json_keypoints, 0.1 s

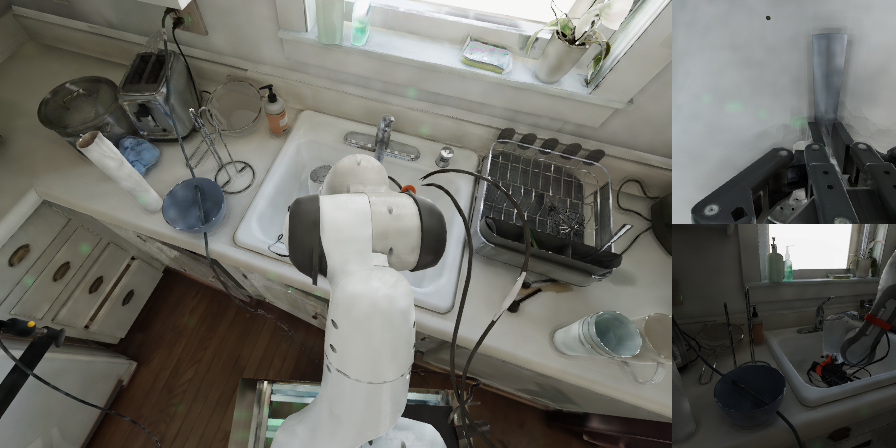R 562 63 -177, -2 -8 -100, 96 29 -5, 14. Camera 97 35 815, 45 2 -89, 4 -100 0
{"arm": {"points": [565.4, 73.3, -57.2, 546.2, 58.2, -175.9, 578.7, 68.0, -177.5]}}

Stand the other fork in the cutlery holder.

{"arm": {"points": [565.4, 76.9, -49.4, 552.7, 63.8, -168.4, 572.0, 69.6, -169.4]}}
